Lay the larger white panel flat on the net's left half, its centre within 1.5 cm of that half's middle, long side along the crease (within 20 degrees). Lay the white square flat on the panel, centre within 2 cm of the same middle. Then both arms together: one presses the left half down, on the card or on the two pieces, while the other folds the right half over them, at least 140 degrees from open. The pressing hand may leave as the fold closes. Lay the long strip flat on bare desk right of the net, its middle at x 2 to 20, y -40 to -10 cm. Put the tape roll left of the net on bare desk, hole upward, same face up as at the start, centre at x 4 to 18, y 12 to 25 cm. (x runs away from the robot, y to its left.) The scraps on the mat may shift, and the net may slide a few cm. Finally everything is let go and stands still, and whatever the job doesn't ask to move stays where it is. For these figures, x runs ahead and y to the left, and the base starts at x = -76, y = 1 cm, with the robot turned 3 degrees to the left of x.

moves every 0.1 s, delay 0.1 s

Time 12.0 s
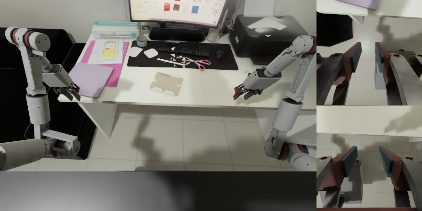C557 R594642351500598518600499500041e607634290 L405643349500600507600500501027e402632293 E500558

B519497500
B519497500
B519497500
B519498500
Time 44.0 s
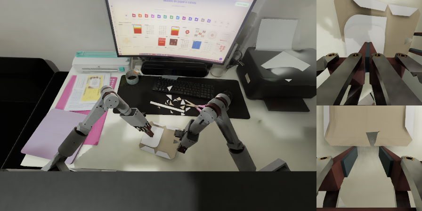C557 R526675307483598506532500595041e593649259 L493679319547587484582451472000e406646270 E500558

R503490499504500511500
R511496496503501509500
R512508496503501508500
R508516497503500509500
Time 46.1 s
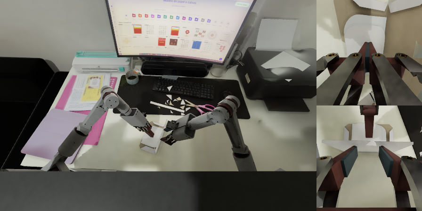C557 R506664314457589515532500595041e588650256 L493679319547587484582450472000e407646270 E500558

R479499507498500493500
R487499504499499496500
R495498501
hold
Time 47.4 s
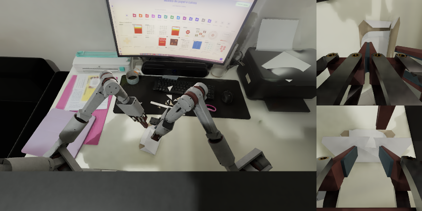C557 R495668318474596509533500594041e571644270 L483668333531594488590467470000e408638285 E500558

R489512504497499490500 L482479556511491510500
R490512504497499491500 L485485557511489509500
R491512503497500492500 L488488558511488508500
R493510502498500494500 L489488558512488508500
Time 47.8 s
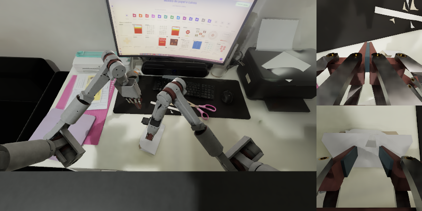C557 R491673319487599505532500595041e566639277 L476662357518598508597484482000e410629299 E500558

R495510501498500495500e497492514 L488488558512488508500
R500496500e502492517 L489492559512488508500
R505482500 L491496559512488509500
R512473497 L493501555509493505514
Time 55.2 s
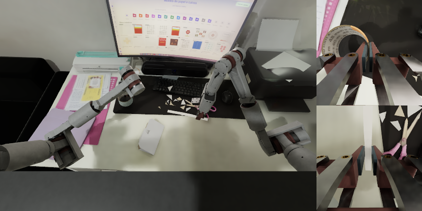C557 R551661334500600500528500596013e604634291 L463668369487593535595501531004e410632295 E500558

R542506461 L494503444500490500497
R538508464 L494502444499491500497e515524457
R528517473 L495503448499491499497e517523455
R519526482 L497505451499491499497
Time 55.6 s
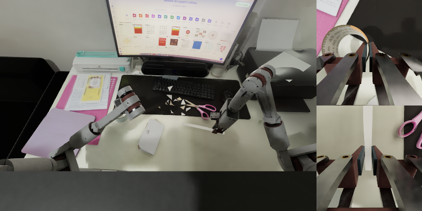C557 R569665317500600500529500596013e620640275 L460669343482593532588501547004e413642279 E500558

R513530487 L497510462500496500497
R510531489 L498515472
R507525493 L497515484e503510470
R504518496 L499514492e508508473
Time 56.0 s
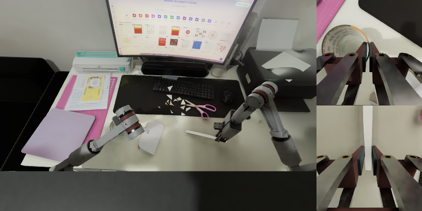C557 R573677313500600500529500596013e627642265 L458673331480592533587501550004e414647268 E500558

R501508498 L501509495
R501502499 L500502498
hold
hold
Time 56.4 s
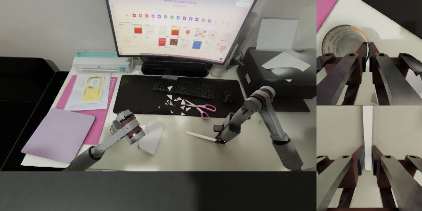C557 R573679313500600500529500596013e628642262 L459675330481593532586501550004e415648263 E500558

R500500500500500500513 L500500500500500500527
R499500500500500500513 L500500500500500500527
R500500500500500500509 L500500500500500500521
L500500500500500500505
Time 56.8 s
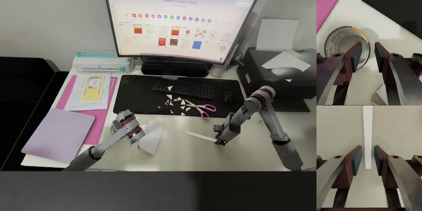C557 R573679313500600500529500596024e628642262 L459675330481593532586501550029e415648263 E500558

hold
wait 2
R500493499 L500491500497500498500
R500486500 L500481500494500497500
R499475501 L498472504492501495500
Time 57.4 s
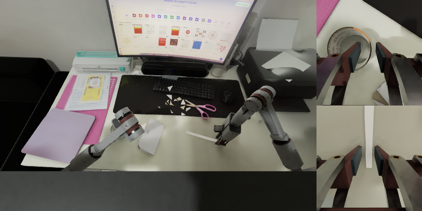C557 R574677313501600500529500596024e627642264 L458672330482594527586502550029e417647266 E500558

R499466501 L496467507491503494500
R499464503 L487466516490509493500
R499466502 L480467523488514493500
R499475502 L482475521491510496500
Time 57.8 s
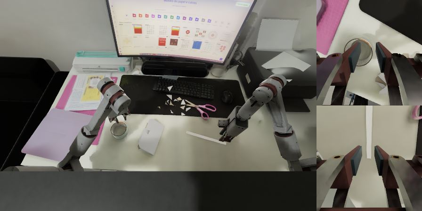C557 R574663313501600499529501596024e624640272 L453658334494599512593501537029e421642276 E500558

R498483502 L488483515495506497500
R499491501 L494492506498503499500
R499497501 L498497503e494497506
Le495499503
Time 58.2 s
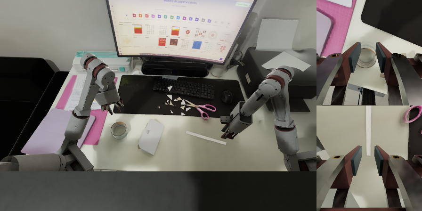C557 R573659313500600500529500596024e622639276 L450654338497600508595500532029e420638284 E500558

hold
hold
hold
hold
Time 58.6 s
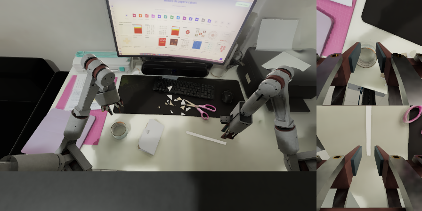C557 R573659313500600500529500596024e622639276 L450654338497600508595501532029e419638285 E500558

hold
hold
hold
hold
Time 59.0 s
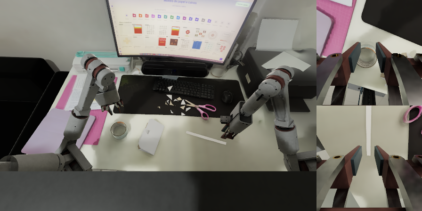C557 R573659313500600500529500596024e622639276 L450654338497600508595501532029e419638285 E500558

hold
hold
hold
hold
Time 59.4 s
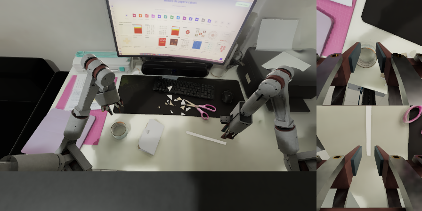C557 R573659313500600500529500596024e622639276 L450654338497600508595501532029e419638285 E500558

hold
hold
hold
hold
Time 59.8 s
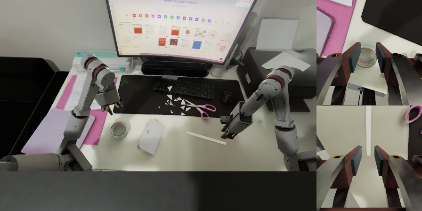C557 R573659313500600500529500596024e622639276 L450654338497600508595501532029e419638285 E500558

done
